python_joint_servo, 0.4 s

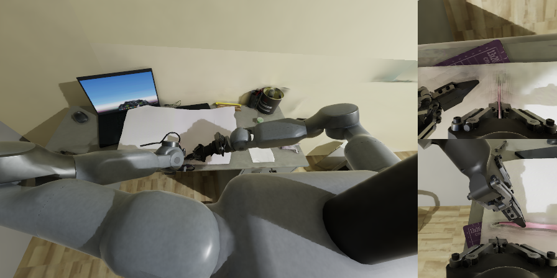R joints 14 69 -86 91 66 -4 -12, 374 231 14, -3 83 -56, 100 3 0, 0. L joints -27 -18 99 -125 76 -5 45, 418 265 19, 56 -5 -83, 8 100 0, 5. Camera -13 203 726, 58 -12 -80, -7 -99 10
right.servo_j([0.236, 1.197, -1.493, 1.581, 1.158, -0.065, -0.206])
right.gripper.move(0.000)
left.servo_j([-0.468, -0.310, 1.724, -2.181, 1.332, -0.095, 0.792])
left.gripper.move(0.005)

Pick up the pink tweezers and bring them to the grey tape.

left.servo_j([-0.469, -0.302, 1.725, -2.181, 1.337, -0.098, 0.787])
left.gripper.move(0.015)
